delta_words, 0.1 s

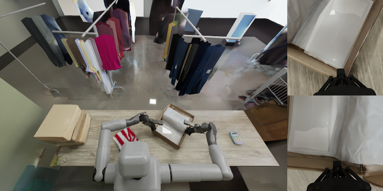R 447 1110 417, -40 90 20, 45 0 89, 0. L 137 1108 445, 50 86 -4, -7 -1 -100, 0. Camera 1214, 1 78 63, 100 -1 0

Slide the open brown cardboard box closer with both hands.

R left 20 up 1 near 31 ccw 4 tipleft 1 L left 11 down 2 away 20 ccw 1
